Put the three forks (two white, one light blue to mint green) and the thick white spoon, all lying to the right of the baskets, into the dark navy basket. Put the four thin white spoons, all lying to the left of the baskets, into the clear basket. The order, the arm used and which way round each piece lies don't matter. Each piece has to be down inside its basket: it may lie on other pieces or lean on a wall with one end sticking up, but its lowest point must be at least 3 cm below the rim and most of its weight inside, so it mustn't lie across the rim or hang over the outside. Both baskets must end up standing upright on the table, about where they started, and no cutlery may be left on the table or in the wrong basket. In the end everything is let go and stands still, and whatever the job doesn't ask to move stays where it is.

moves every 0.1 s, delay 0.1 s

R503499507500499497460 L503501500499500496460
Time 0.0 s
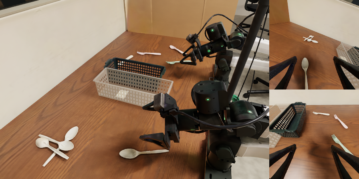C537 R558612458421554530535500594092 L506597337406529516508475596091

R505498514501498495460 L506503500498500492460
R507495521501493489470 L508500500497499486464
R505484521503486486487 L508492501497498484482
R501475523505479483494 L508490500496497480492
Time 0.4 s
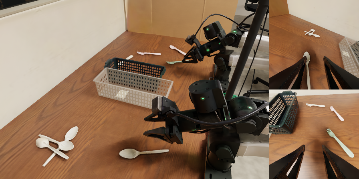C537 R563617465432566532542499591043 L509602337412544515505477597039

R499473525507475481500 L507491499495496477500
R501477527507473479500 L506491499495496475500
R503480532507474478500 L505492500495496475500
R505481536507474478500 L504493501495496475500
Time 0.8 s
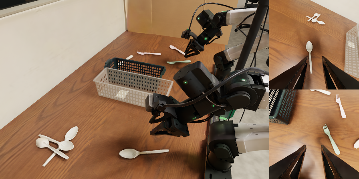C537 R567613472450585514520496598040 L513603336435576507496487599035

R508483540506475477500 L503494502495496475500
R511487543505477477500 L502496503495496475500
R512488546505477478500 L502498504495497476500
R512494545504480481500 L501500505496497478500
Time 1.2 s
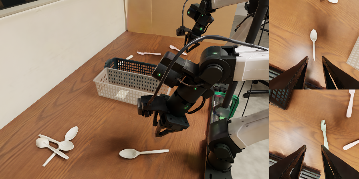C537 R571611481470595502498498600040 L516604336462592498489498599035

R513498544504483484500 L500502506497497481500
R510508535504488490500 L498510506499498488500
R507515525504492495500 L497516505501499495500
R504516516503495498500 L496516505
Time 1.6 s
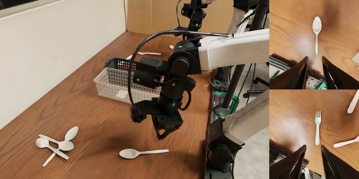C537 R576614492486599498482499598040 L516609337484598492488506599035

R502516510502498500500 L501518502
R503513503 L503513501
R502508501 L502507501
R501504502 L501503501
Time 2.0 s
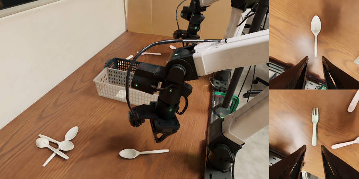C537 R576617494486599500480498598040 L516613337485599493488506599035

R501503502 L500503501
R501503502 L500503501
R501503502 L500503501
R501502502 L501502501
hold
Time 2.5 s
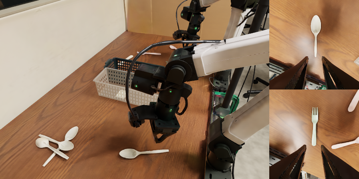C537 R576618495486599500480497598040 L516613337485599493488505599035

hold
hold
hold
R491512498 L491512499
R482523496 L481523498
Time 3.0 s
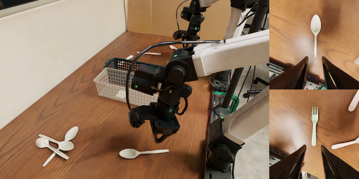C537 R576619496485599501480496598040 L514614337483598494487504599035

R478537492 L480537496499500498500
R477544489498502499500 L482543493
R486538491498503498500 L491537494
R494529492497503498500 L499529495499502498500
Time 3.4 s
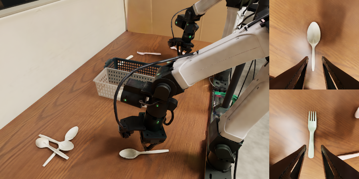C537 R569633494485599501478496598040 L507628337484599493485504599035

R498518496499503499500 L501519497
R498514497 L501515497
R498508496 L501509497
R498504497 L501504497
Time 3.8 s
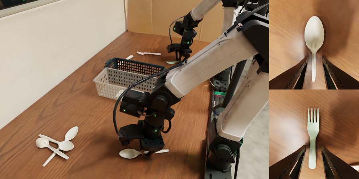C537 R569638494485599501480496598040 L507633337484598494486504599035

R500503497 L502502498
R501503498499502499500 L502502499499502499500
R501503498 L502502499
R500503498 L502502499
R499503498499501499491 L502503499499502499490
R499503498499501499491 L502503499499502499490
R499503498499501499465 L502502500499502499470
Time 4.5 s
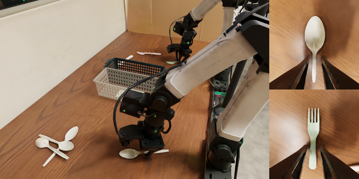C537 R569638493485599500481497598032 L507633336483598492486505599026

R499503500500501499469 L502502501500502498474
R500503500500501498486 L502502502501502498492
R500503500500500498486 L502502502501502498493
R500492500500501499486 L502491502501501498493
